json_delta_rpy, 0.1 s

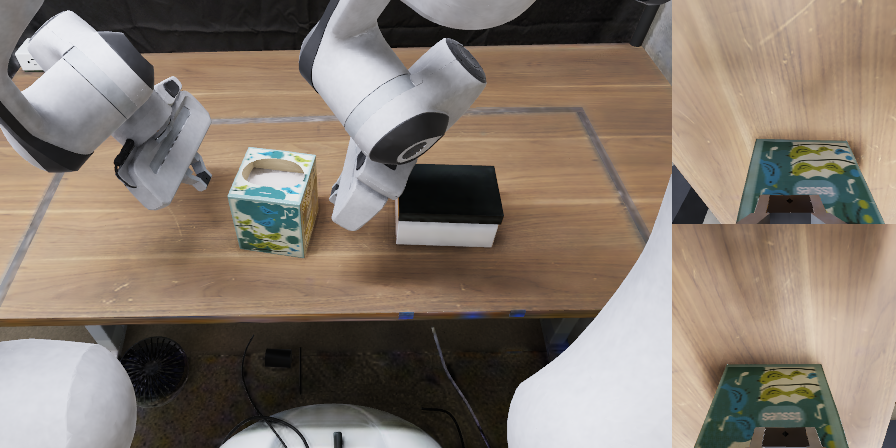R 440 -21 113, 8 54 -84, -98 18 3, 0. L 473 190 117, -11 -52 -85, 98 -18 -1, 0. Camera -127 -16 695, 66 0 -76, -2 -100 -2

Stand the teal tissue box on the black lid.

{"right": {"position": {"x": 0.2, "y": -0.5, "z": 0.1}}}
